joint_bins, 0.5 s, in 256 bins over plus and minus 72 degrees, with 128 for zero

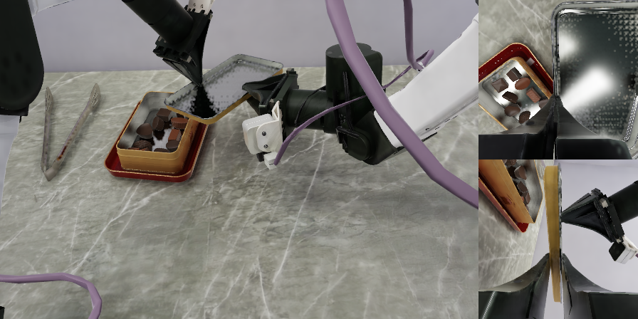R joints 28 112 50 49 -38 -97, 410 6 153, 38 91 -17, 7 15 99, 14. L joints -19 128 118 -50 20 15, 484 93 147, 34 -47 -81, -66 -74 15, 2. Camera -138 12 516, 73 2 -68, 0 -100 -2

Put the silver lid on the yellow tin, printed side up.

128 128 127 128 128 127 0 130 128 139 117 129 130 102
